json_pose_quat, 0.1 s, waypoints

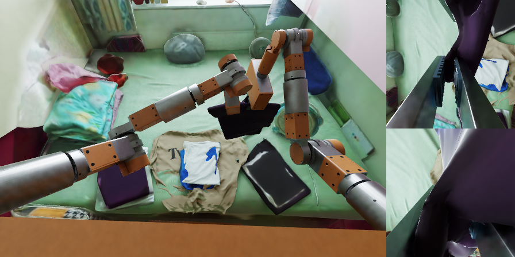R 598 -203 476, 13 3 -99, -99 -4 -13, 22. L 598 -131 502, 47 -21 -86, -88 -11 -45, 9. Base. Camera 61 0 1009, 61 2 -79, 3 -100 -1
{"right": {"position": [0.598, -0.203, 0.476], "rotation": [0.056, -0.721, 0.689, -0.038], "gripper": 0.022}, "left": {"position": [0.598, -0.131, 0.502], "rotation": [0.086, -0.702, 0.660, -0.253], "gripper": 0.009}, "base": [0.000, 0.000, 0.000]}

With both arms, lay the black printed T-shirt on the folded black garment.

{"right": {"rotation": [0.059, -0.721, 0.690, -0.037], "gripper": 0.000}, "left": {"gripper": 0.007}, "base": [0.000, 0.000, -0.001]}
